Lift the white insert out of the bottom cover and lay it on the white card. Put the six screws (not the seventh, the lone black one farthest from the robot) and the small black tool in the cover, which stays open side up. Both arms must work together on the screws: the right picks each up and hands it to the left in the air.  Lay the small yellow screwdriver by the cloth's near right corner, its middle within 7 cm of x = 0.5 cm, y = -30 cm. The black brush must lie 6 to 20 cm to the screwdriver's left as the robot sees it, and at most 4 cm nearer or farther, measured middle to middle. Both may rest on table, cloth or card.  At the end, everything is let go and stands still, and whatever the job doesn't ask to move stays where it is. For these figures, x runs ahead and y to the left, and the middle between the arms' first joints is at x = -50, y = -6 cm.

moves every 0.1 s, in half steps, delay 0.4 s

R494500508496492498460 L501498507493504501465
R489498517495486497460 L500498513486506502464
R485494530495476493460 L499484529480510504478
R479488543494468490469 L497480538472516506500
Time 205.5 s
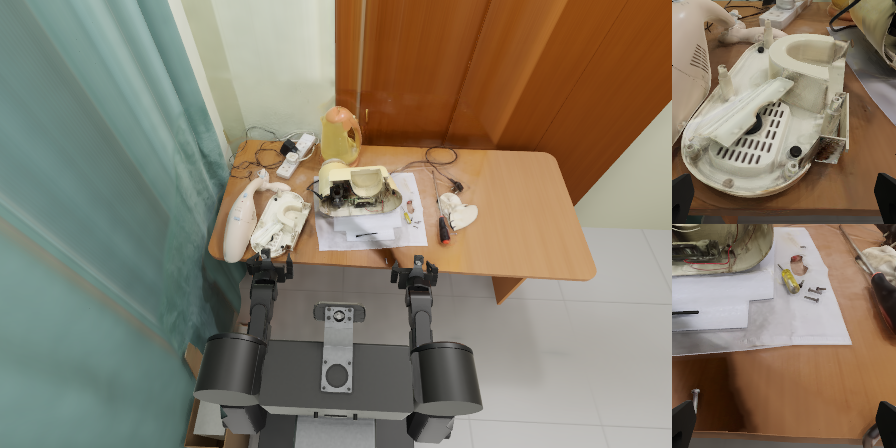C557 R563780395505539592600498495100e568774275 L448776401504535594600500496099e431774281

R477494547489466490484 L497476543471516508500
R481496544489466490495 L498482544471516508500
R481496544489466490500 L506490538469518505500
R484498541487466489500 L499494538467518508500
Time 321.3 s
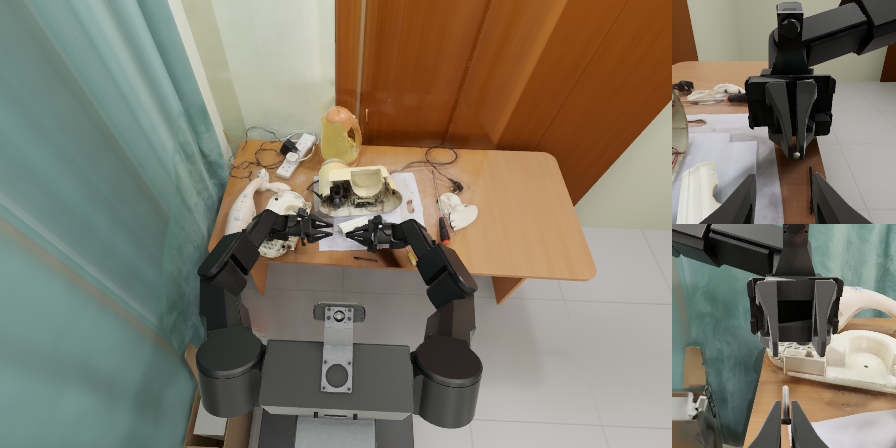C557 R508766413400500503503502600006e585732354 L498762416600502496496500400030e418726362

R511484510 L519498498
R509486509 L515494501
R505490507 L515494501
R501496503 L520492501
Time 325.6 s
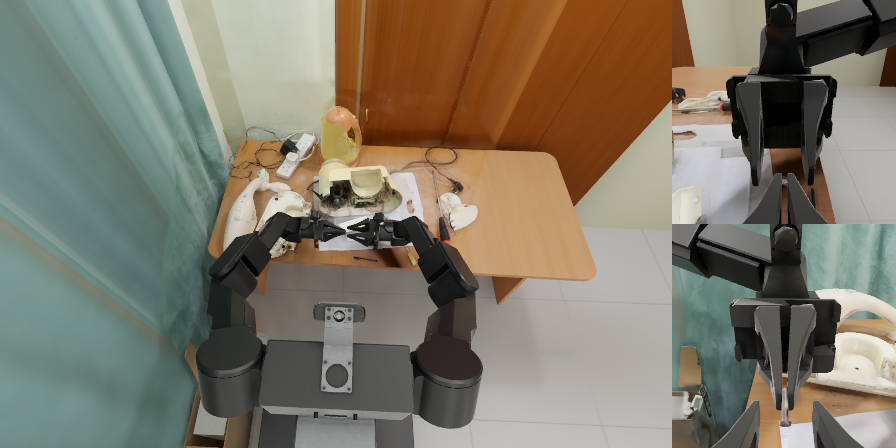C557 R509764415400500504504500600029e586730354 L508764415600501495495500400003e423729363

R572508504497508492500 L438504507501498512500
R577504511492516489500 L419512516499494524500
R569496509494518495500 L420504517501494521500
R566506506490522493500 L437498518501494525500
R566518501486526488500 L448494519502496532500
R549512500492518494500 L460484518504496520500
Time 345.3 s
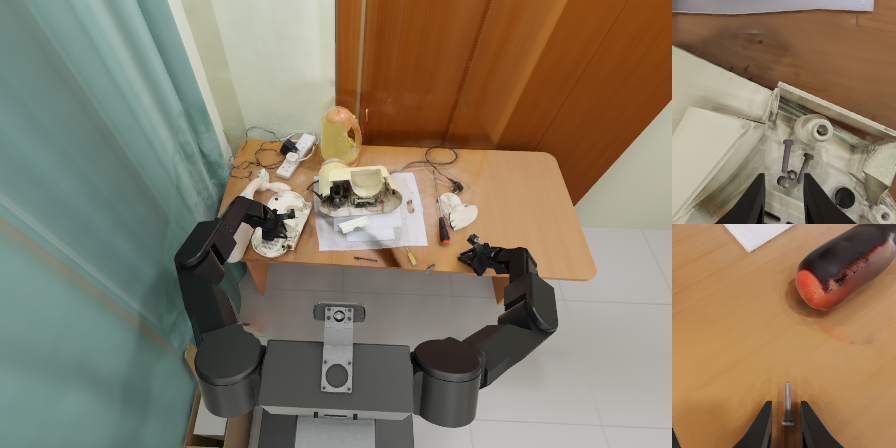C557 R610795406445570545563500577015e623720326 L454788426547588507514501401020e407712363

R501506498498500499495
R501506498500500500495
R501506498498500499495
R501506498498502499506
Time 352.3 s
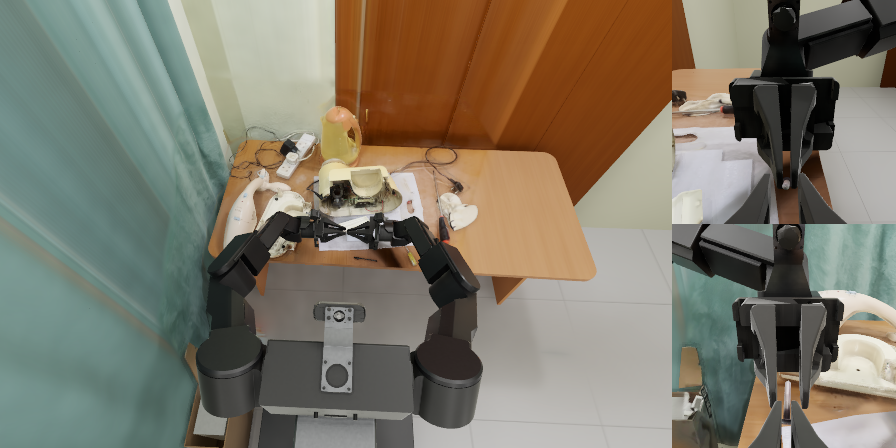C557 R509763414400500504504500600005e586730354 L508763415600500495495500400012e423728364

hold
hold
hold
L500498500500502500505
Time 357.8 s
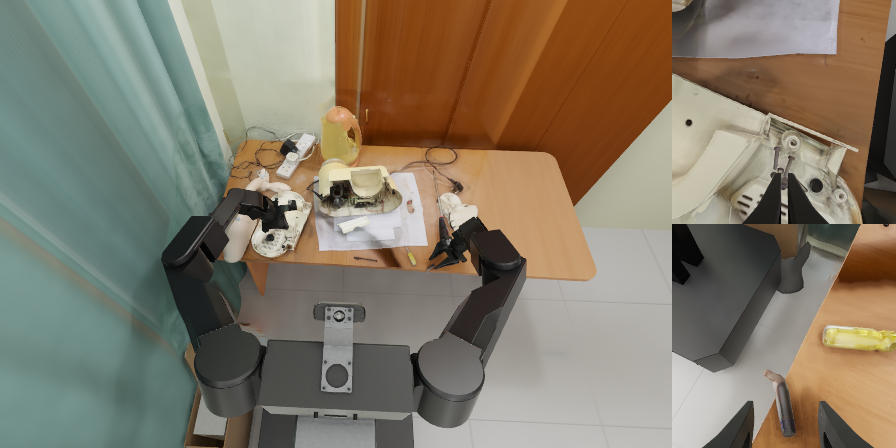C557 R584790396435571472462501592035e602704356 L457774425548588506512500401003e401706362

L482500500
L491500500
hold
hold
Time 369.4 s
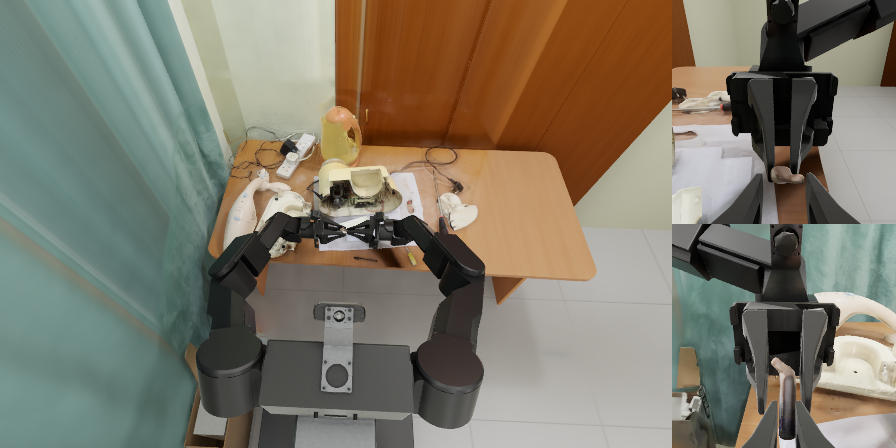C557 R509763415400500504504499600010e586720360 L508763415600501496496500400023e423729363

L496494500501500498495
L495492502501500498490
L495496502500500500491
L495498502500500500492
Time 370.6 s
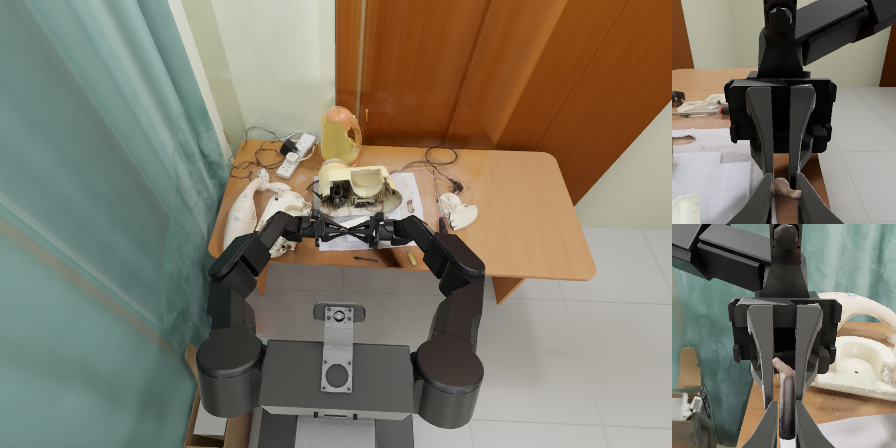C557 R509763415400500504504500600010e586720360 L509762414600501495495500400013e423729363

hold
hold
R502500501500500500521
R502500501500500500521
R502500501500500500513
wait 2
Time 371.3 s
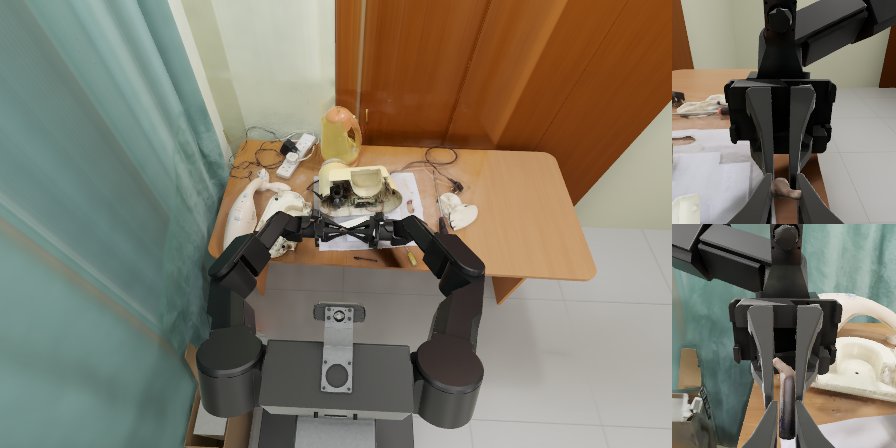C557 R509763415400500504504500600013e586720360 L509762414600500495495500400012e423729363

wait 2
R523500498 L477500502
R546502498 L456500503
R569504492494514490540 L430506510497492516500
R586504489488530479540 L420510512493484528500
R561490476495516493537 L449494504496490512500
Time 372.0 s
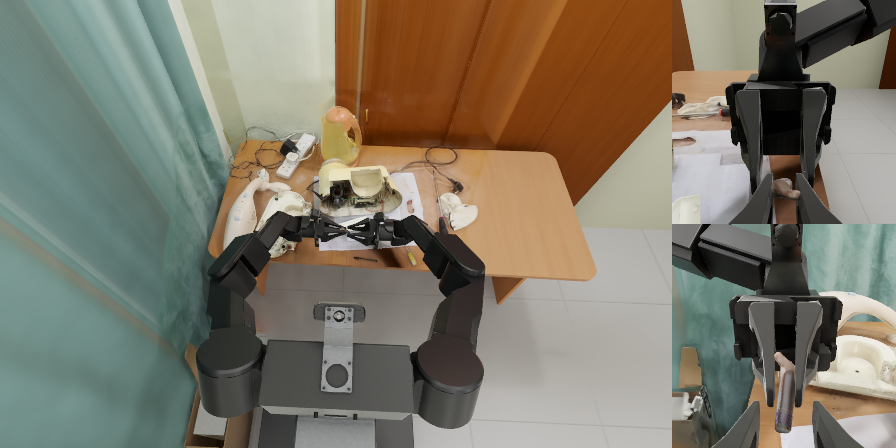C557 R509763414400500504504500600029e588720359 L508761414600499495495500400012e422729363

R529496463493512496518 L470502494496492513500
R507492472490520488508 L482512496491488527500
R532488458489524486500 L473504496491486527500
R549492459488528483500 L457506501490484529500
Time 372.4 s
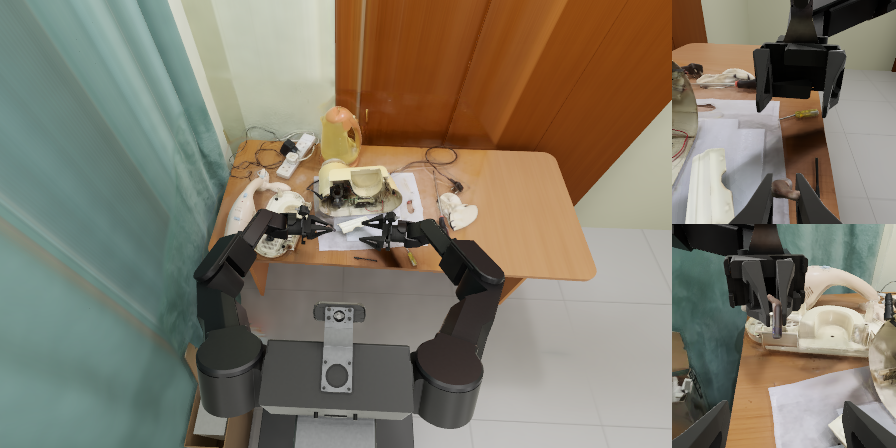C557 R523765415402511516517503599067e599719352 L495762418599511502502497400012e414727360

R536490458488526483500 L463506498490484529500
R519482456488522488500e552498436 L473510491492488530500
R521484457489522486500e545498440 L477514484489490530500
R528488460487526485500 L477514488489488530500
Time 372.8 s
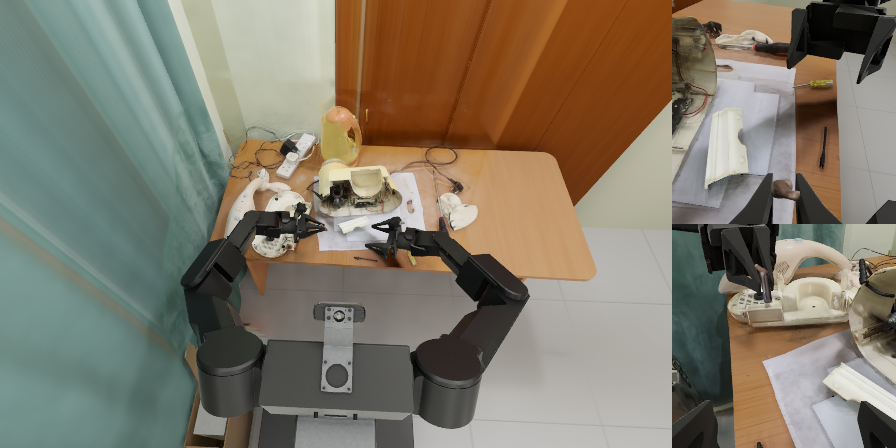C557 R529766412409524533535508593079e611719342 L489763419595530511514492401012e406727355

R530486461488526483500 L475508492491488531500
R528484462489524486500 L477504493489486530500
R524486461489524486500 L475498497492486530500
R528488460488526483500 L477494497492488530500
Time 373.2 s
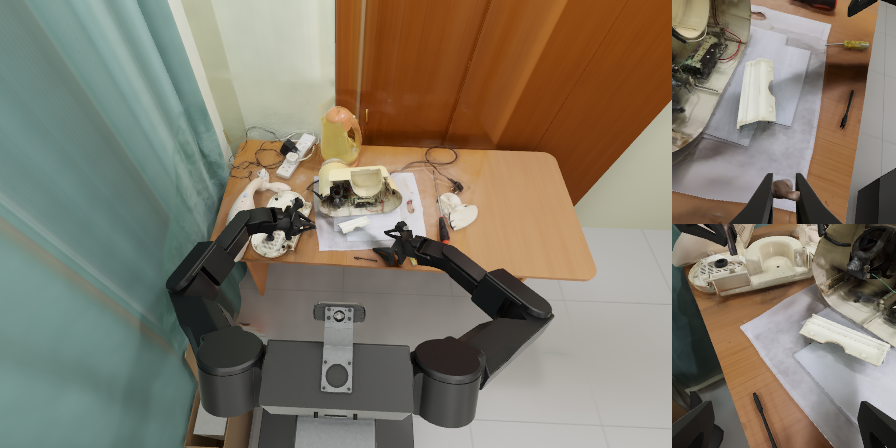C557 R537767407422541548556510582079e621718331 L481765421583552521530490405012e399724352

R528486460488524483500 L474500498490488529500
R528488462487524485500 L475500501492488530500e500492504
R529490463488526483500 L470502501491486531500e502494505
R529492463488526483500 L474500503493486528500
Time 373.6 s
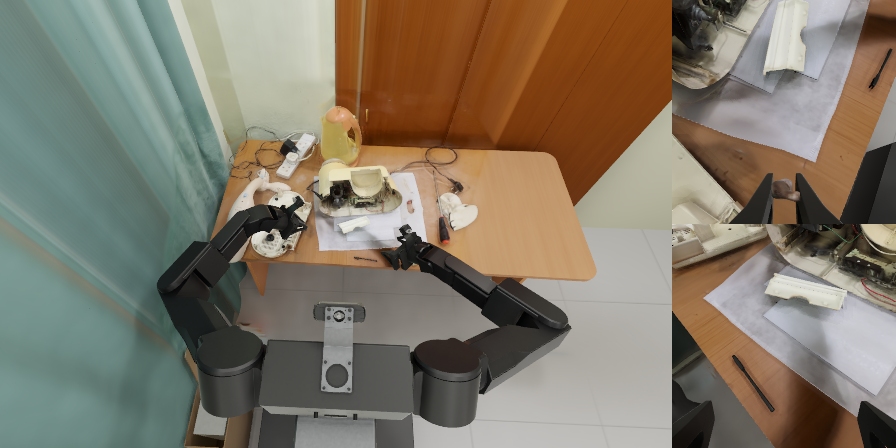C557 R545767402442556559574507567079e626715324 L473767422565571526545491411012e395721351

R511492472493512492500 L489492504497494514500
R496496480 L492496503499500506500
R499500488e504506488 L483510498498498508500
R503502490e504506488 L476516499498496508500
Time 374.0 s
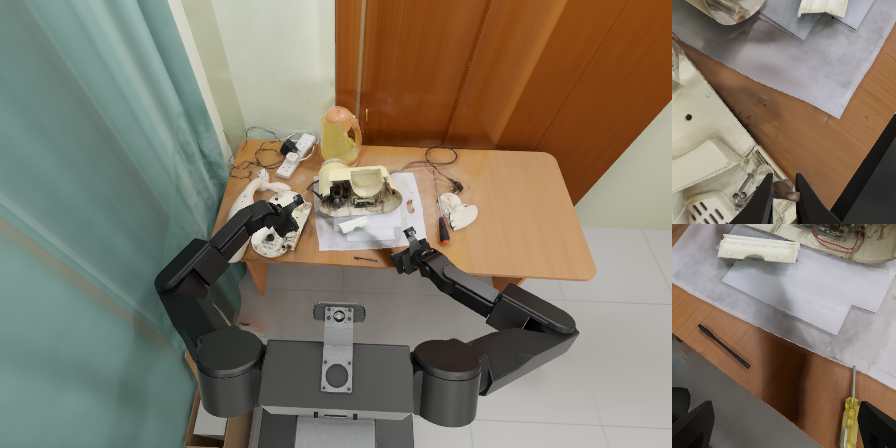C557 R553767398464569563587501549079e628714321 L465769423544586525557495418012e394719351

R501498494 L475514501498498508500
R499494497 L478512500496498507500
R501494498 L479512501497498505500
R503496499 L479510503499498506500
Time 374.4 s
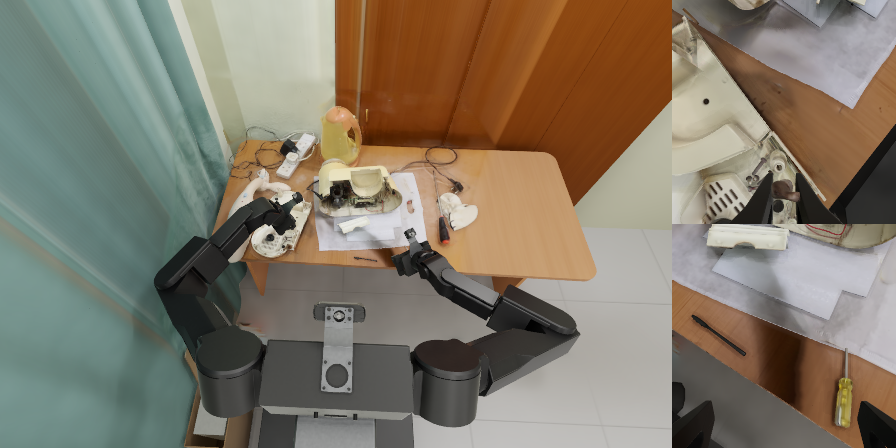C557 R554766395468571563589500546079e628714320 L463768424539589526559498419012e394718352

R505500498 L476510504499496506500
L479510503499496506500
L486508502
L490508502
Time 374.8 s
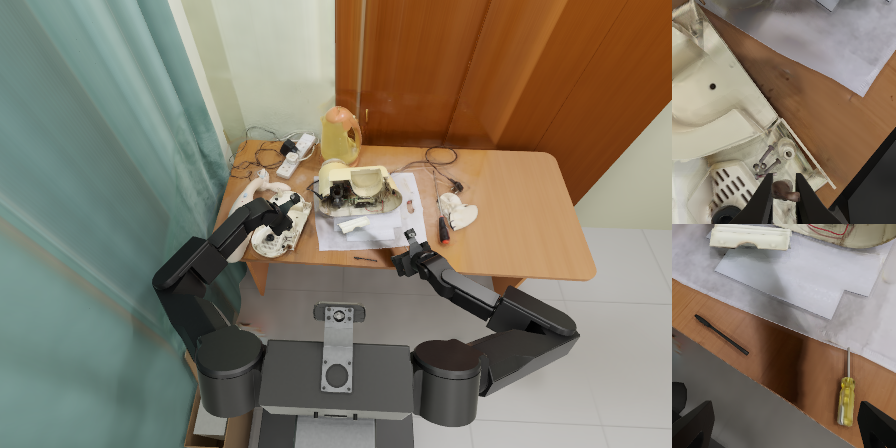C557 R554766395467571563589500546079e629715320 L460770423536590525560499420012e393717351

L493508501
L493506501
L493506501
L493506501
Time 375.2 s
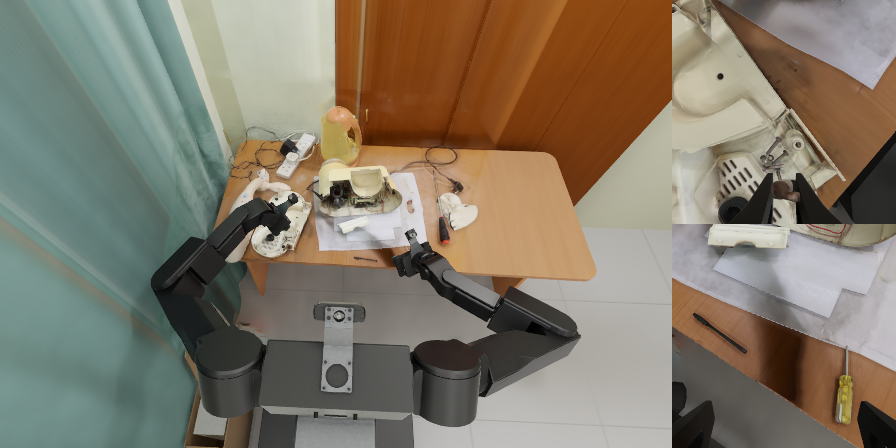C557 R554766395468571563589500546079e629714319 L458770424534591526561500421012e393717351

L495504502
hold
hold
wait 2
L491500513500492500500
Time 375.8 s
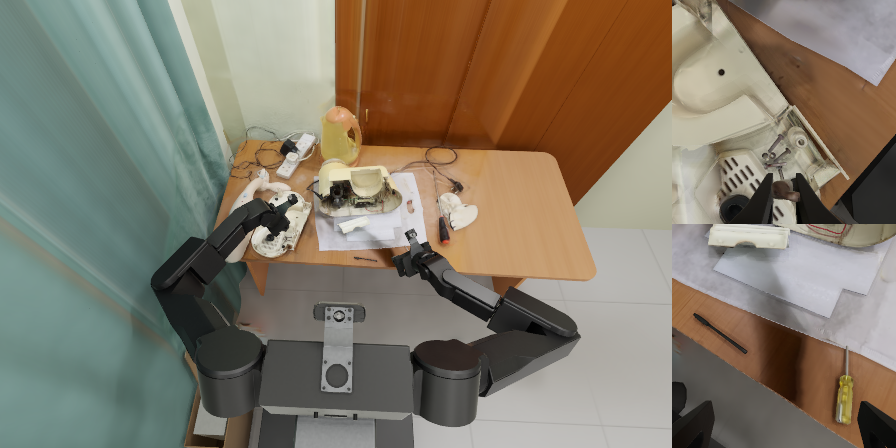C557 R554766395468571563589500546079e629715319 L457771424533591525561500421012e393717351

L482500527500486500500
L472498548500476500500
L472494562501468498500
L491494545500478496500
L502492546501480494500
L497494556500472496500
L499492547502480496500
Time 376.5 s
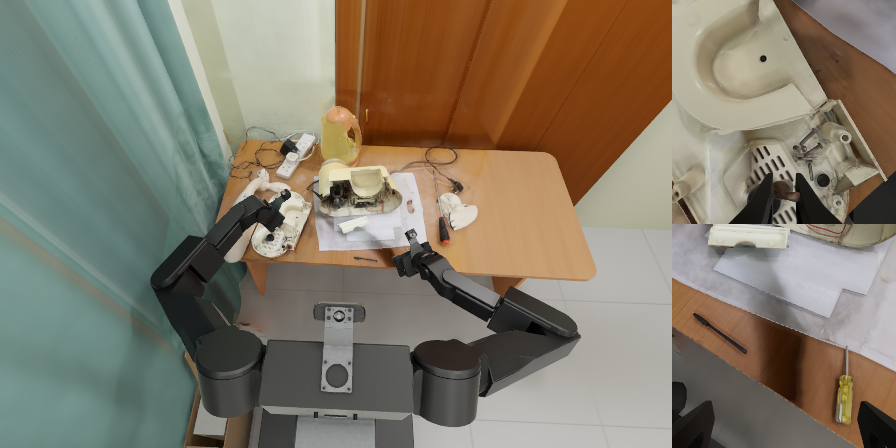C557 R554766395468571563589500546079e629714319 L449772430527592529572501430012e393716352

L498490548502480496500
L488494556500472496500
L498494544501480494500
L501508543503482495500
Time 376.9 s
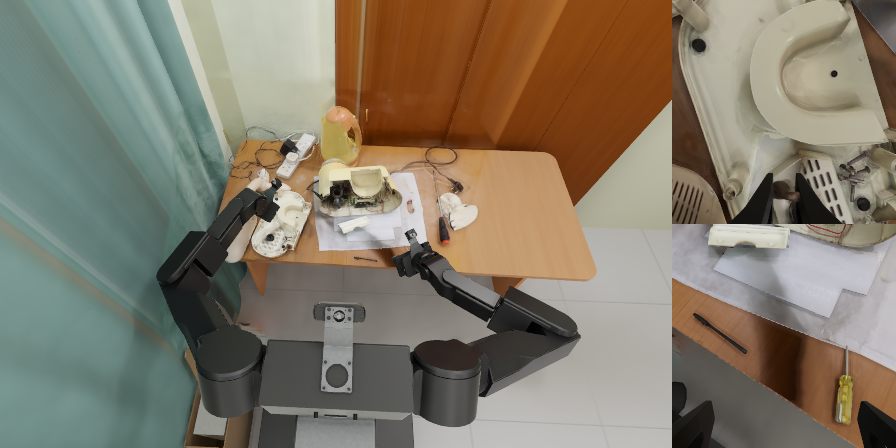C557 R554766395468571563589500546079e629714319 L444772439521592534583501445012e397716355

L496526545502478496500
L504524533497484496500
L517526515500494496500
L518530509
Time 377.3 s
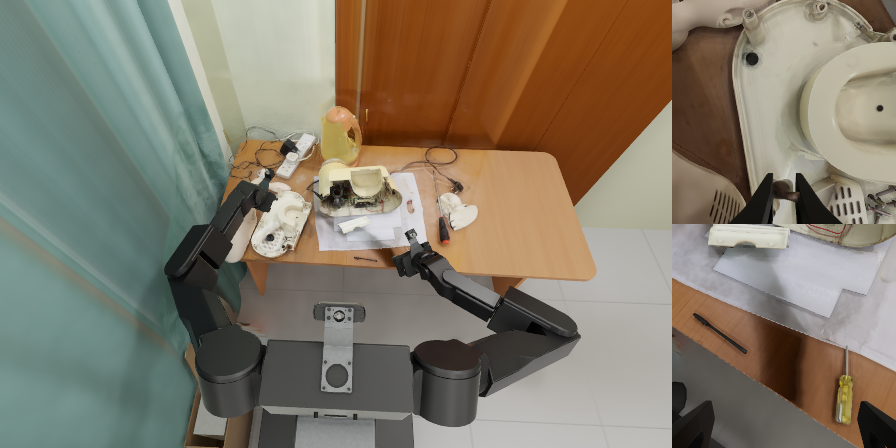C557 R554766395468571563589500546079e629714319 L439771448515592537591501459012e401715359

L521540502
L528540498
L529534494497504496500
L527532491
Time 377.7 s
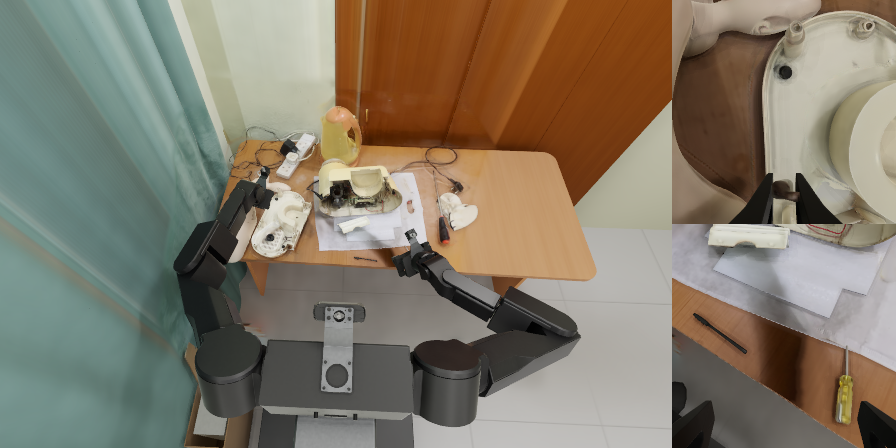C557 R554766395468571563589500546079e629714319 L435775453512591539595502468012e406715361

L524532492
L526534493
L529534492
L529534492
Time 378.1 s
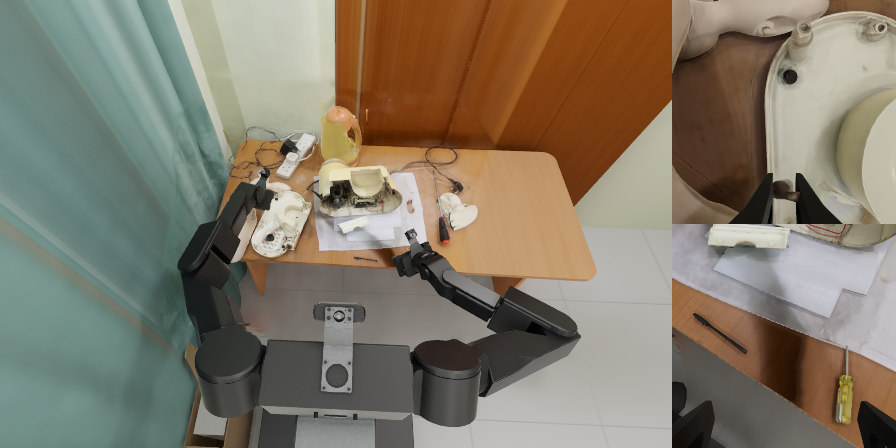C557 R554766395468571563589500546079e629714319 L435779454512591540595501469012e408716362

L529534492
L529528492
L528522489
L529518492
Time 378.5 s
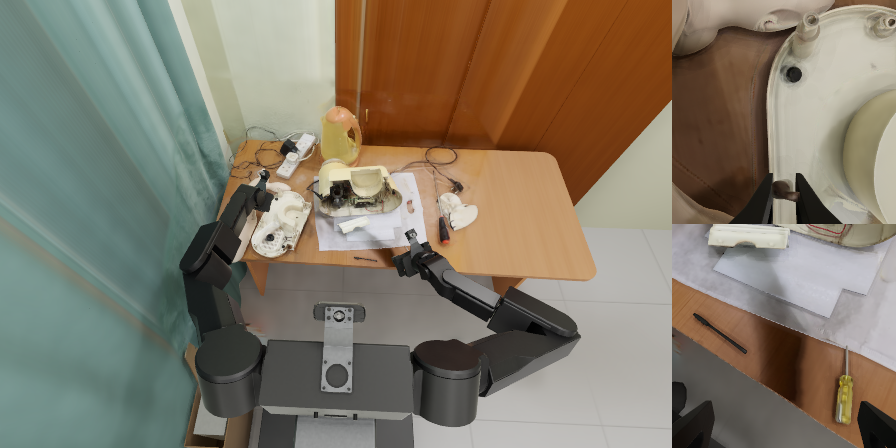C557 R554766395468571563589500546079e629714319 L435782454512591541595501469012e408717362

L529518492
L529516492
L529516492
L525514494
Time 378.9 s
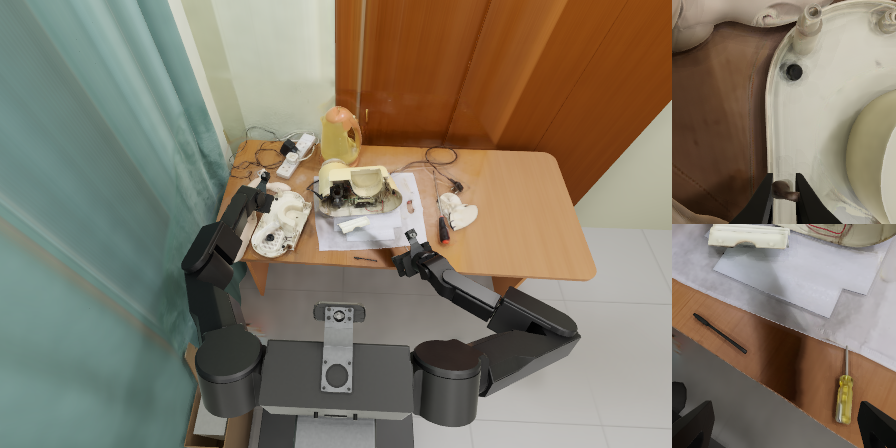C557 R554766395468571563589500546079e629714319 L435783454512591540595501469012e409717363

L517506497
L504500500
hold
hold
L498500499500500500514
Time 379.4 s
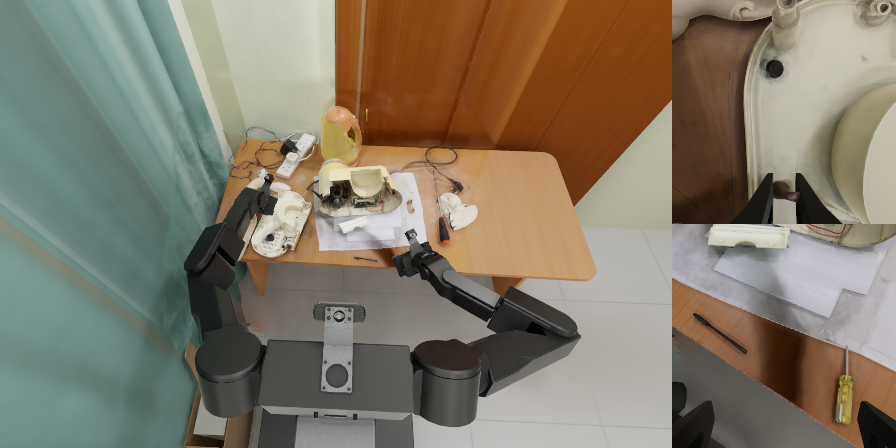C557 R554766395468571563589500546079e629714319 L438785453514591539595500467012e411718363

L500500500500500500510
L498500499500498500506
hold
hold
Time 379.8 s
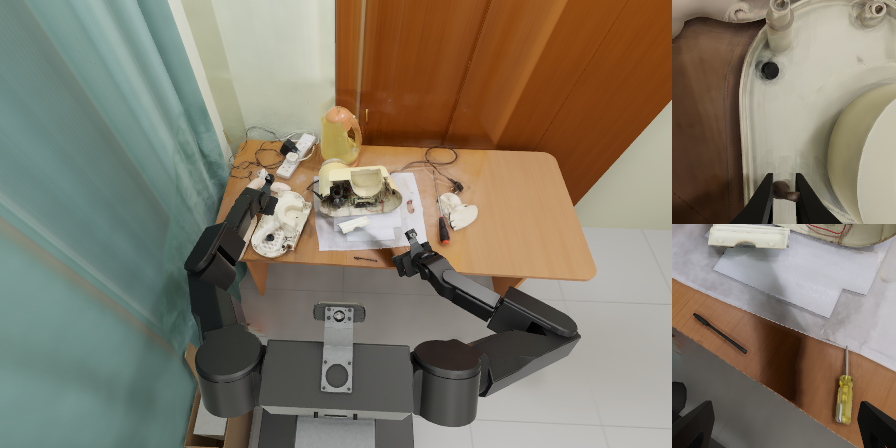C557 R554766395468571563589500546079e629714319 L438785453514591539595500467013e411718363

hold
L499482502
L499468502
L501440503
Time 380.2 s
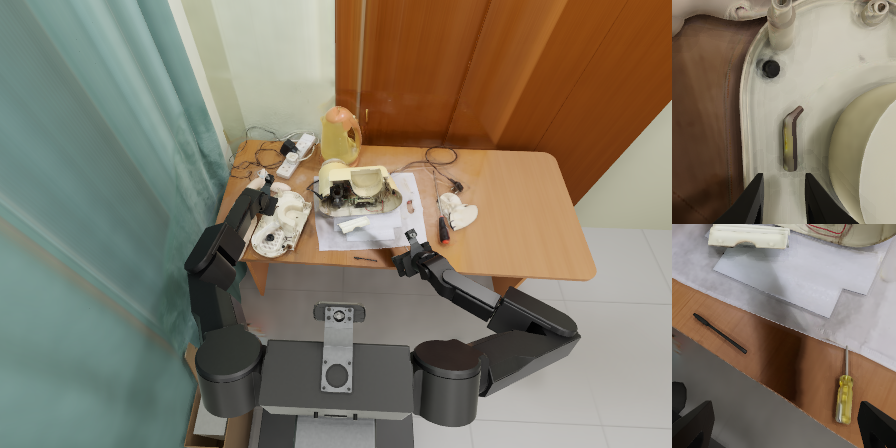C557 R554766395468571563589500546079e629714319 L438786453514591539595500468022e411719363

L490418506
L488402512
L495392515506500496500
L500424513506500496500
